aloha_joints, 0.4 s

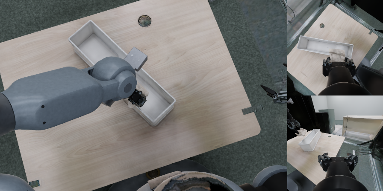R joints -117 57 83 115 33 -18 -50, 297 -434 155, 75 33 -57, 40 -92 0, 101. L joints 117 71 -80 -114 -143 40 -28, 370 2 170, 8 -11 -99, -80 -60 0, 70. Camera 117 43 1212, 22 -7 -97, -31 -95 0
[2.050, 1.231, -1.403, -1.988, -2.489, 0.704, -0.489, 0.69, -2.037, 0.998, 1.443, 1.999, 0.578, -0.322, -0.879, 1.00]

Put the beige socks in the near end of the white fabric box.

[2.078, 1.393, -1.377, -1.904, -2.362, 0.681, -0.340, 0.29, -2.037, 0.998, 1.443, 1.999, 0.578, -0.322, -0.879, 1.00]
